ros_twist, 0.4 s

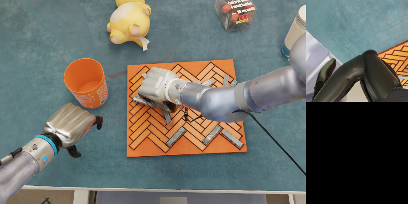R 387 46 37, -34 -2 -94, 47 86 -19, 61, tips -37 89 119, -51 138 131, -52 80 88, -62 79 67, -76 79 55. L 264 219 90, -17 -29 -94, 86 -51 0, 72, tips 23 83 127, 39 143 134, 41 76 89, 54 80 72, 68 78 57. Camera -3 -3 862, 44 8 -90, 5 -100 -6

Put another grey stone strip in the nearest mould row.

right_twist: {linear: {x: -0.100, y: -0.098, z: 0.042}, angular: {x: 0.27, y: 0.01, z: -0.24}}
right_gripper: {position: 0.042}
right_thumb: {thumb_x: 0.000, thumb_y: 0.000, thumb_z: 0.000}
right_index: {index_x: 0.000, index_y: 0.000, index_z: 0.000}
right_middle: {middle_x: 0.000, middle_y: 0.000, middle_z: 0.000}
right_ring: {ring_x: 0.000, ring_y: 0.000, ring_z: 0.000}
right_little: {little_x: 0.000, little_y: 0.000, little_z: 0.000}
left_twist: {linear: {x: 0.000, y: 0.000, z: 0.000}, angular: {x: 0.00, y: 0.00, z: 0.00}}
left_gripper: {position: 0.077}
left_thumb: {thumb_x: 0.000, thumb_y: 0.000, thumb_z: 0.000}
left_index: {index_x: 0.000, index_y: 0.002, index_z: 0.000}
left_middle: {middle_x: 0.000, middle_y: 0.000, middle_z: 0.000}
left_ring: {ring_x: 0.000, ring_y: 0.000, ring_z: 0.000}
left_little: {little_x: 0.000, little_y: 0.000, little_z: 0.000}
